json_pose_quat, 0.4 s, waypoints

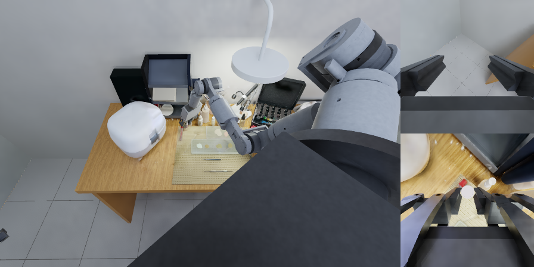R 685 -440 57, 34 0 -94, 0 -100 1, 23. L 694 469 82, 73 -1 -68, 1 -100 2, 74. Base. Head -40 52. Camera 94 -39 873, 47 -40 -79, -65 -76 0
{"right": {"position": [0.685, -0.440, 0.057], "rotation": [0.003, 0.985, 0.000, 0.171], "gripper": 0.023}, "left": {"position": [0.694, 0.469, 0.082], "rotation": [0.009, 0.917, 0.009, 0.400], "gripper": 0.074}, "base": [0.000, 0.000, 0.000], "head": [-0.706, 0.907]}

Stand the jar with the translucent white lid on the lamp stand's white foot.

{"right": {"position": [0.628, -0.495, 0.077], "rotation": [-0.012, 0.977, 0.043, 0.210], "gripper": 0.018}, "left": {"position": [0.695, 0.469, 0.083], "rotation": [0.009, 0.916, 0.009, 0.400]}, "head": [-0.704, 0.908]}
